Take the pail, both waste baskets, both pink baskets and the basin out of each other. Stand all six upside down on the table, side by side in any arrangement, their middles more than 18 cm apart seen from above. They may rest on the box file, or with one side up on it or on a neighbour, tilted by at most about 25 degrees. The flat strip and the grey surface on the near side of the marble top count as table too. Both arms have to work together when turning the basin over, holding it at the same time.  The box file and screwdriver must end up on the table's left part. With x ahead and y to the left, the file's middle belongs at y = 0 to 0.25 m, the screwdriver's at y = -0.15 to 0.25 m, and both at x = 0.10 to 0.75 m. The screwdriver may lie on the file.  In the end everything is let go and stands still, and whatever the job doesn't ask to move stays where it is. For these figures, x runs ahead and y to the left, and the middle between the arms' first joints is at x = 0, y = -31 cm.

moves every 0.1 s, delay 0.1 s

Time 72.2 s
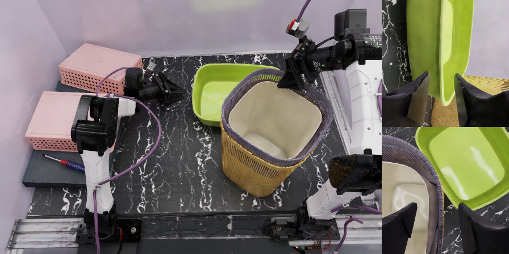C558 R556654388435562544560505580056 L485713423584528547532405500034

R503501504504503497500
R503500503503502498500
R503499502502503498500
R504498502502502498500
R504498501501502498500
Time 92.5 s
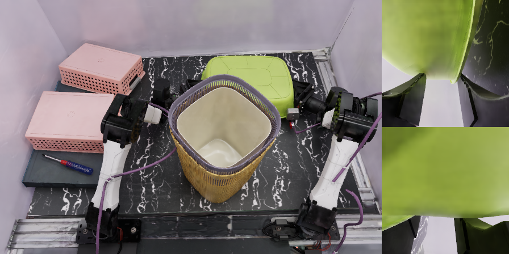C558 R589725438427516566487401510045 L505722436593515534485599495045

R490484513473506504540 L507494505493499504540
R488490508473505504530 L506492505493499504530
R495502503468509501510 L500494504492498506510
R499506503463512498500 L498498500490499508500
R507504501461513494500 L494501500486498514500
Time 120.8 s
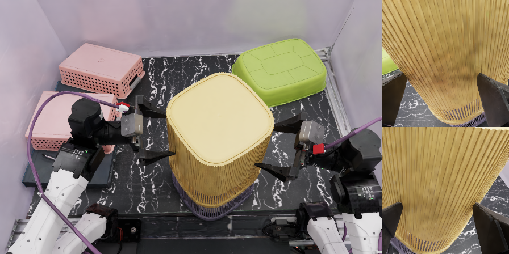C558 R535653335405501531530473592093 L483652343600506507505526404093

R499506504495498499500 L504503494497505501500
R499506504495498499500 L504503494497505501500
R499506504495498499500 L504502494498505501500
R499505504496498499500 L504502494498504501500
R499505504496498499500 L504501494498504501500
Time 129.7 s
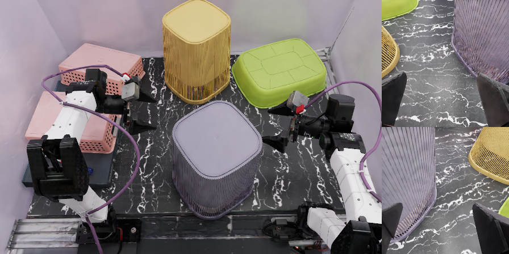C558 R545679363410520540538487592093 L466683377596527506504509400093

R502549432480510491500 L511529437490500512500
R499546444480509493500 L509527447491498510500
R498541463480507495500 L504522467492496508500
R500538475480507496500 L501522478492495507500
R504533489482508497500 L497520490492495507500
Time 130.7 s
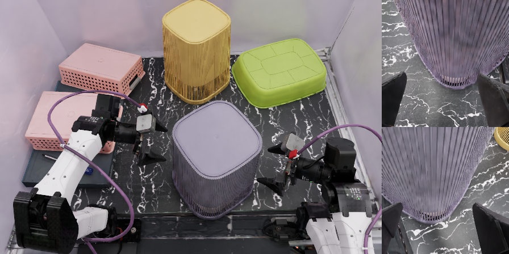C558 R542687338415529543543491590093 L474687355594534501500505400093

R507522501490505497500 L493516494495497505500
R505516501493504498500 L496510496496498503500
R503507501496502499500 L498504497498499502500
R502502501 L499502497
L499501497
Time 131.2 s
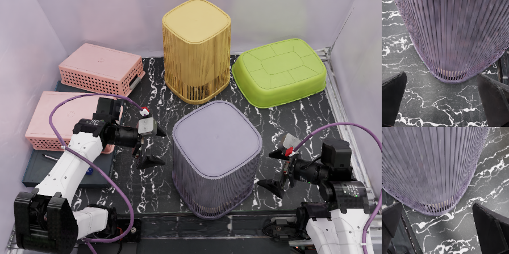C558 R544693337417536544546499589093 L473692353592539502502501400093

R500498501
R499498500
R498497500
R498498500
R499498500
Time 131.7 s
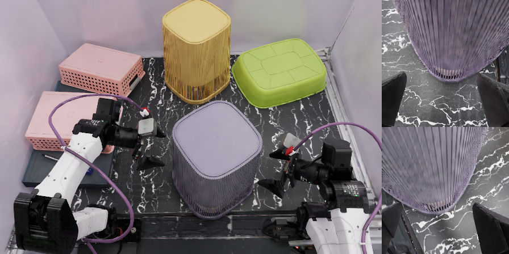C558 R544693338418536544547500588093 L473692353592539502502500400093

R499498501
R499498501
R498498500
R499498500
hold
hold
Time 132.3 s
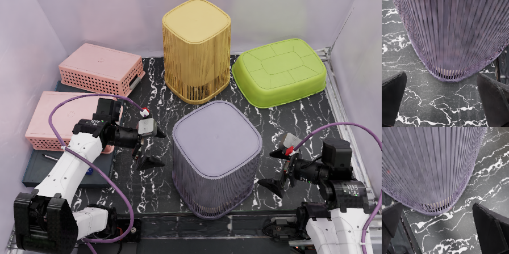C558 R544693338418536545547498588093 L473692353592539502502500400093

hold
R494498497499498501500 L509501496499500497500
R489498495498497502500 L517503492498499495500
R484498498499497504500 L522501494498499493500
R485500505500501505500 L524495501500498492500
R488500512501505505500 L522490510502497491500
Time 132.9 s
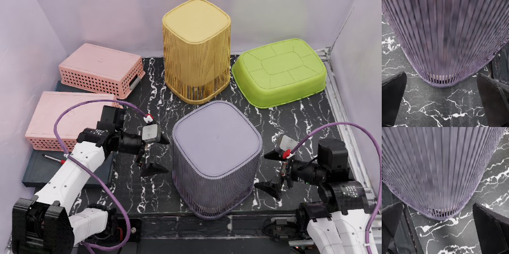C558 R540693335414533538540499592093 L476695349593537500501496400093

R489497516501507505500 L520491512502497492500
R490492515503505505500 L519489506502500491500
R490490513504503506500 L519487500502503491500
R491485508505500506500 L518482494502507490500
R490481503505497507500 L517477489502510489500
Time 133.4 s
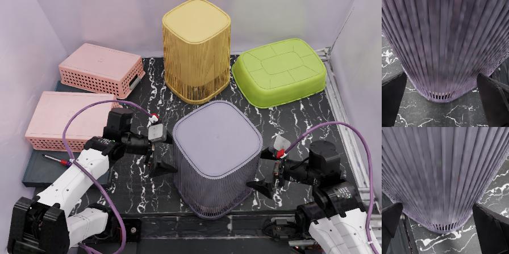C558 R535693337412528538539500592093 L482695349595530500501495400093

R491481499504496506500 L514478491503509491500
R491482498504496506500 L513478492503509491500
R491482499504496506500 L513478492503509491500
R491482499504496506500 L513478492503509491500
R491482499504496506500 L513478492503509491500
R491482499504496506500 L513478492503509491500
R491482499504496506500 L513478492503509491500
R491482499504496506500 L513478492503509491500
R491465498508494508500 L514461492506511488500
R491447497512493510500 L514443491509513485500
R491439496511493510500 L514434489509513485500
R490432494511492511500 L514426487509514484500
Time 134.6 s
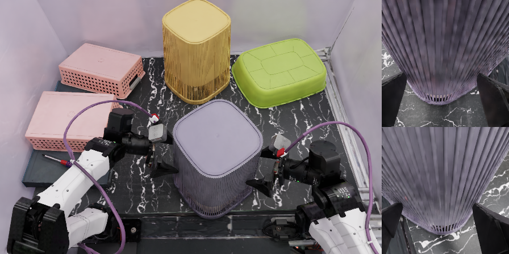C558 R535691338412527539540499591093 L483693348596529499501495400093

R490431492509492510500 L512423484507514485500
R490435490506491510500 L511425481505514485500
R491432488504491509500 L511422479503514486500
R491429488503491510500 L510418478502514486500
R491424487502491510500 L509411478502514486500
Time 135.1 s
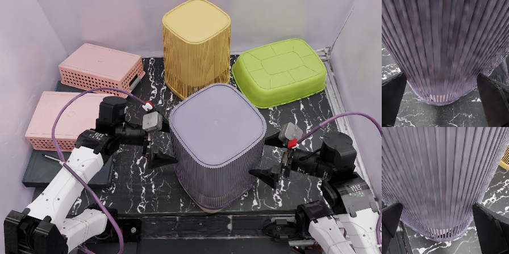C558 R535673339411520542542494591093 L483677350597524501501499400093

R491423486502491510500 L509408478502514486500
R491423485500491509500 L508406476501514486500
R492425485499491509500 L508407476501514487500
R492427486498491508500 L508409476500513488500
R492430487497491508500 L507411476500513489500
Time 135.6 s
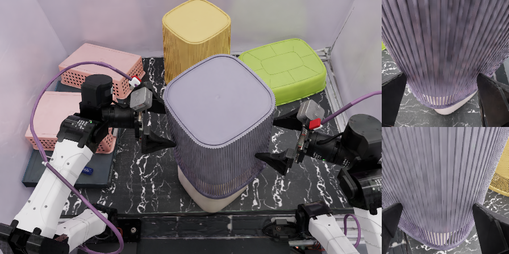C558 R536646338411511544543491590093 L484651349599516502502501400093

R491430486497490508500 L506413477500512490500
R490430487497489508500 L505414478501511490500
R486431494498488509500 L501418482501510490500
R481433501498487509500 L497422487501509491500
R468459523495484508500 L488450505497505492500
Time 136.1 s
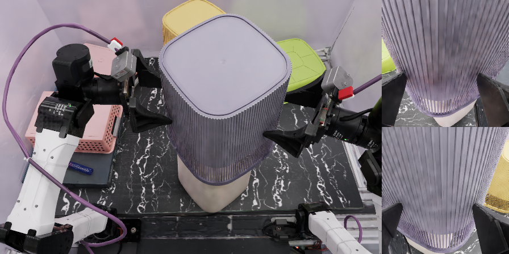C558 R535621338410503544544492589093 L483624349600507503502502400093

R457482542493481507500 L480476521495503494500
R449492549496478506500 L474495530496500495500
R447490548500477507500 L473500535498500496500
R446486545505477508500 L474496537502498496500
R445479540509476509500 L475490536506496496500
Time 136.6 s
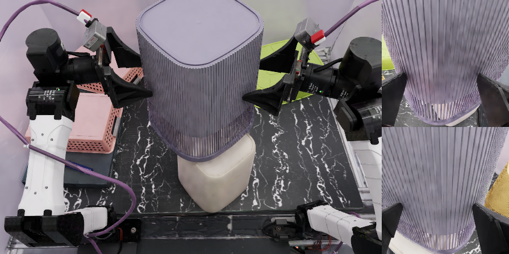C558 R523617359406503534534503594093 L470620364599500514514492401093

R444475536511476510500 L476483535510494496500
R443473533512476510500 L477477535512493495500
R441476531511476510500 L479481534511493495500
R441477528511477510500 L481486534510493494500
R445506519506478506500 L489504521508496497500
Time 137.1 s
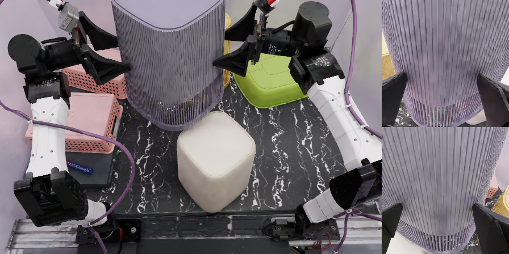C558 R508621387402496520520504598093 L453621384596495529529492405093

R451535512501479502500 L499519509506499500500
R463548492501482499500 L511536495505502503500
R470551480503484498500 L519545488506505505500
R473555474504485497500 L523551483506507507500
R474553473507484497500 L523551481507507507500
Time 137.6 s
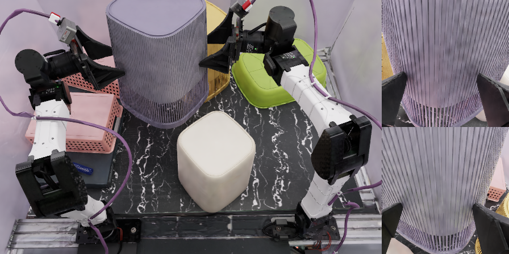C558 R500640399401498511510509599093 L446639391593496537536488408093

R474550473509484498500 L523553483507508507500
R473550474510484498500 L523560485505509507500
R473552476510485498500 L523563486503510506500
R473553476510484498500 L523564486502510505500
R474549475510484499500 L523561485503510505500
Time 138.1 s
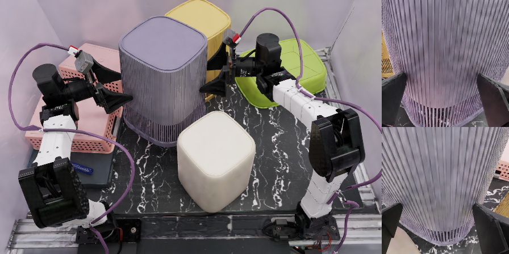C558 R499667399400506506507511599093 L446663390592502539539490409093

R474545475511484500500 L523559486503511504500
R473537476511484501500 L523552487504511504500
R473529477512484501500 L522547488504511503500
R472518478512484502500 L522538488505511502500
R473511478512484503500 L522530489505511501500
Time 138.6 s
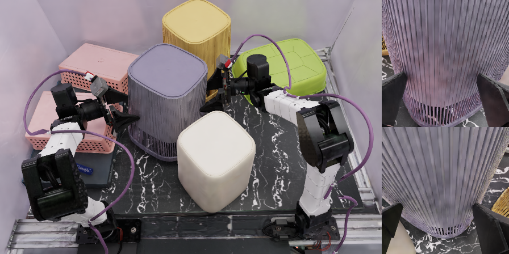C558 R499690398401512503504511599093 L447686388591509541541491409093

R473505478511484504500 L522520490505512500500
R473506477508485503500 L522511492506512499500
R474504476505486502500 L522501492506512498500
R474503475503487502500 L523499491504512497500
R475503474502487502500 L523499490503512497500
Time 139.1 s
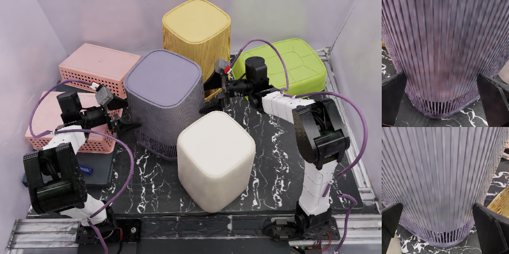C558 R498692400401511501501501600093 L446694388590511541542495409093

R475503474501487502500 L523499490502512497500
R475503474501487501500 L523499490502512497500
R475503474501487501500 L523499490502512497500
R475503474501487501500 L523498490502512497500
R475503474501487501500 L523498490502512497500
R486506488500494500500 L512498499502506500500
R497508502499500498500 L501497509502500503500
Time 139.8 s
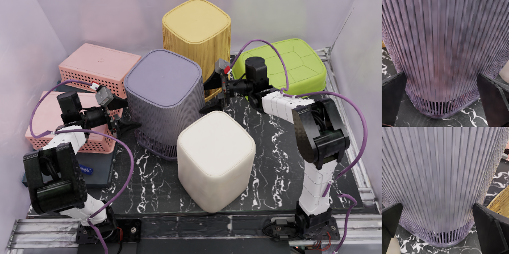C558 R498692400401511501501501600093 L446694388590511541542496409093

R504506505498502497500 L495496507501498503500
R511505508498504497500 L489496506500497503500
R512503507497504497500 L488495505500497503500
R512500507498503498500 L489493504501497503500
R514495506498503498500 L486490503502498502500
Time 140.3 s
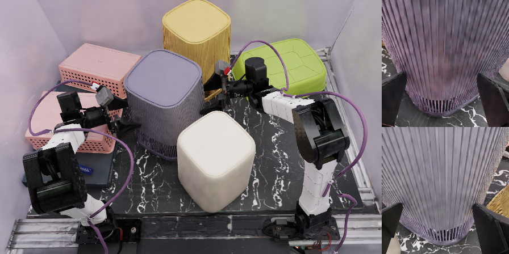C558 R499694400401513501501501600093 L446694388590513541542495409093

R517490505 L484486502503498502500
R520484504 L481480501504499502500
R522478503 L481478497503500502500
R521470502 L483476494
R520463501504500501500 L485478492
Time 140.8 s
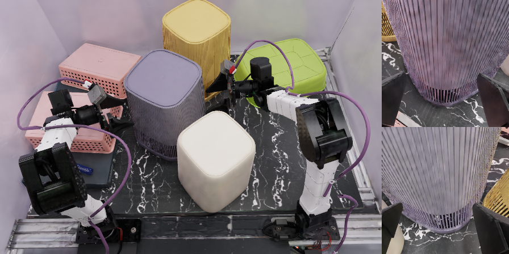C558 R505696401401515503504506600093 L440690388589515544544498410093

R518458501504500501500 L487479490
R517457500504500501500 L489479490
R515460500503500501500 L490477491
R514464499 L492477491500501497500
R511470499 L495481492500501497500
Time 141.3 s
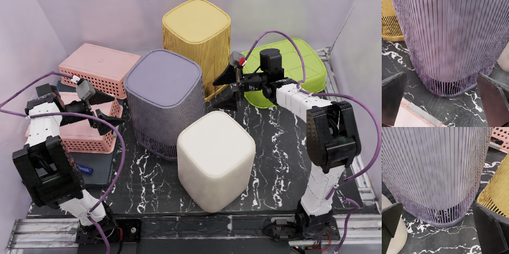C558 R510687401401514503504504600093 L434683386589517543544500410093

R509475499 L497485494500500497500
R507479499 L498488497500500497500
R506480499 L498490500501500497500
R505480500503500501500 L497490502502499498500
R505479500504501501500 L497491504502499498500
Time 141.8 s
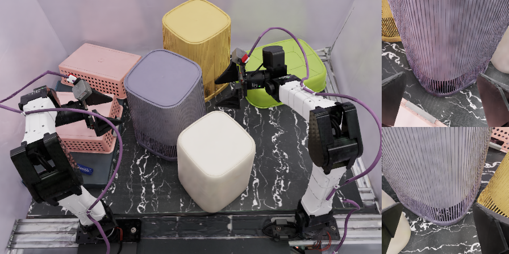C558 R511685401401514502503505600093 L434681383589517542543498410093

R505479501504501501500 L497492504502499498500
R505479501504501501500 L497492504502499498500
R504481501504501501500 L497492504
R502487501 L498494503
R500496500 L499497502
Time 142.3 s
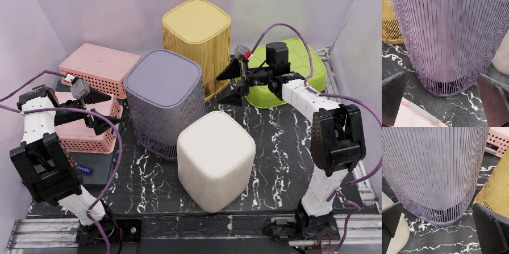C558 R513680401401513504504502600093 L433679384589515543543500410093

R500503500
R500505500
R500504500
R499504501
R500504501
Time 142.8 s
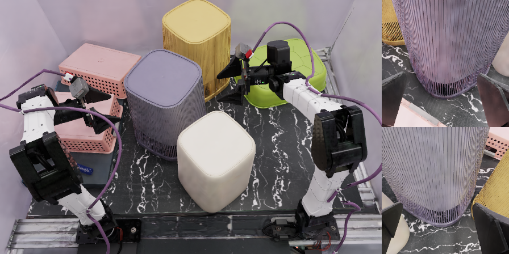C558 R513679401401513504504501600093 L433678384589514543543499410093

R500504501
R500504501
R500503501
R499504501
R500503501
R500503501
R500503501
R500503501
R500503501
R500502500
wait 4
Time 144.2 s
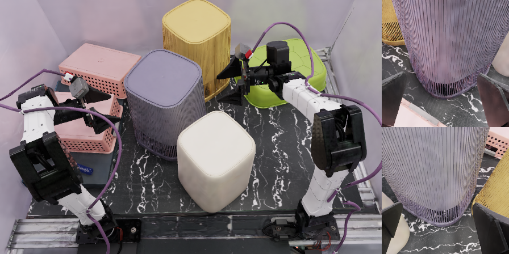C558 R513679401401513504504502600093 L433678384589514543543499410093

hold
hold
hold
hold
hold
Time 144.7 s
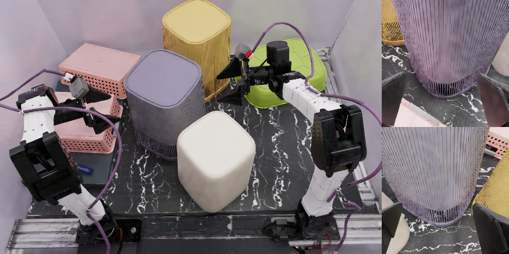C558 R513679401401513504504502600093 L433678384589514543543499410093

hold
hold
hold
hold
hold
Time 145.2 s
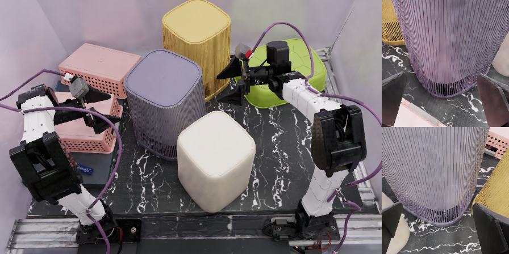C558 R513679401401513504504502600093 L433678384589514543543499410093

done
